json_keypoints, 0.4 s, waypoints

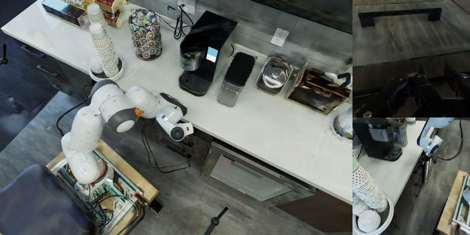R 508 -133 -126, 36 29 -89, -21 95 22, 34. Camera 36 -515 1198, 36 30 -89, 65 -76 1
{"arm": {"points": [464.0, -167.0, -20.1, 513.3, -158.3, -132.5, 502.1, -107.0, -120.4]}}

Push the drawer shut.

{"arm": {"points": [467.4, -167.1, -19.5, 517.3, -160.6, -131.7, 506.9, -108.9, -120.4]}}
